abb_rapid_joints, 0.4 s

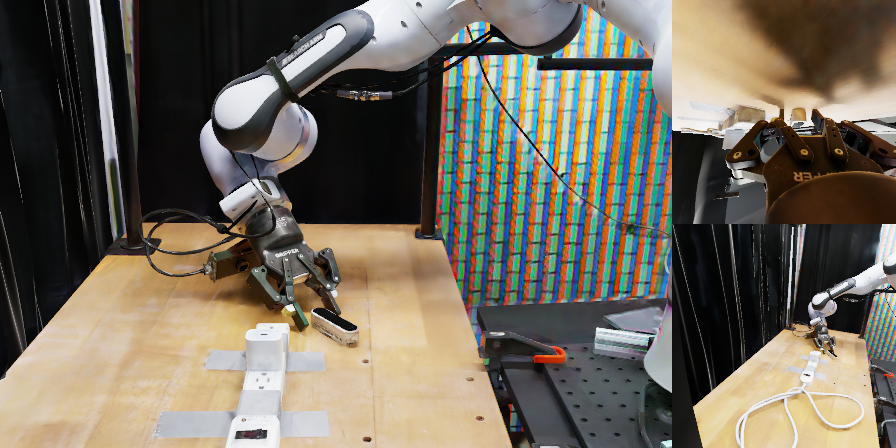R joints -63 66 41 -84 -18 91 -147, 444 -199 14, -48 59 -65, -77 -63 0, 52. Camera 390 681 468, 3 -94 -34, -100 -3 0
MoveAbsJ [-63.5,66.1,40.6,-83.9,-18.4,90.8,-147.4], vmax, fine, tool0;
g_MoveTo 52.0;

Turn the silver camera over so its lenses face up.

MoveAbsJ [-64.4,63.7,43.7,-79.5,-17.7,82.8,-146.6], vmax, fine, tool0;
g_MoveTo 51.7;
